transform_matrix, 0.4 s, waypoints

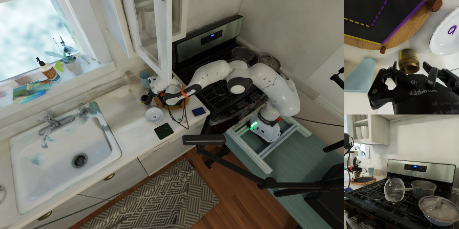R 625 -606 60, 36 -36 -86, 70 71 0, 88. Camera 867 132 1056, -28 -44 -85, -84 54 0
matrix: -0.617 0.699 0.360 0.625 0.602 0.715 -0.356 -0.606 -0.507 -0.003 -0.862 0.060; gripper: 0.088

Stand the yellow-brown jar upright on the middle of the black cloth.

matrix: -0.602 0.708 0.369 0.637 0.611 0.706 -0.358 -0.618 -0.514 0.010 -0.858 0.042
